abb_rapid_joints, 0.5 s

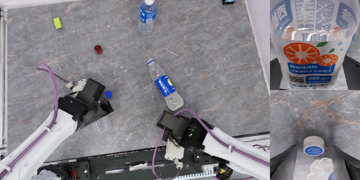R joints 54 79 37 -48 0 -106, 146 -157 16, 0 1 -100, 34 94 1, 51. L joints -34 93 52 -45 -7 -55, 208 152 23, 12 5 -99, 36 -93 0, 85. Camera 166 5 726, 17 -2 -98, -12 -99 0
T_ROB_R: MoveAbsJ [54.2,79.3,37.4,-48.0,-0.3,-105.6], vmax, fine, tool0;
T_ROB_R: g_MoveTo 51.1;
T_ROB_L: MoveAbsJ [-33.9,92.6,51.8,-44.5,-6.5,-54.8], vmax, fine, tool0;
T_ROB_L: g_MoveTo 85.0;

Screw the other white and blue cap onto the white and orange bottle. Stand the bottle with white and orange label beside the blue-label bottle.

T_ROB_R: g_MoveTo 21.7;
T_ROB_L: MoveAbsJ [-33.6,92.7,51.8,-44.7,-6.4,-54.5], vmax, fine, tool0;
T_ROB_L: g_MoveTo 38.8;
